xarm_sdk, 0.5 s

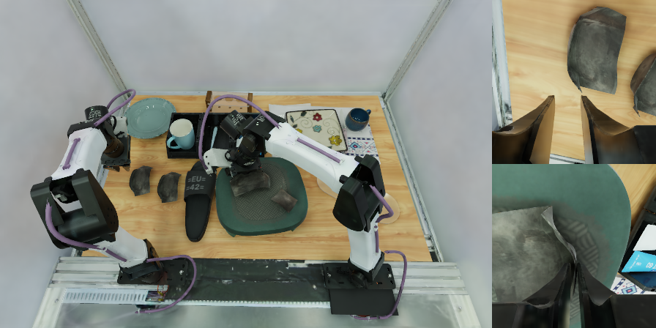R 278 35 153, 2 35 -94, 94 32 14, 5. L 307 435 120, 30 18 -94, 16 -98 -13, 26. Camera -112 13 856, 51 2 -86, 2 -100 -1
right.set_servo_cartesian([277.6, 34.6, 152.6, 171.6, -18.6, 111.7])
right.set_gripper_position(54)
left.set_servo_cartesian([306.6, 435.0, 120.1, -171.8, -19.0, 6.7])
left.set_gripper_position(260)

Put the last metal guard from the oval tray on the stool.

right.set_servo_cartesian([279.5, 39.2, 148.3, 170.4, -19.0, 113.2])
right.set_gripper_position(271)
left.set_servo_cartesian([305.1, 419.5, 132.4, -171.9, -19.1, 3.7])
left.set_gripper_position(267)
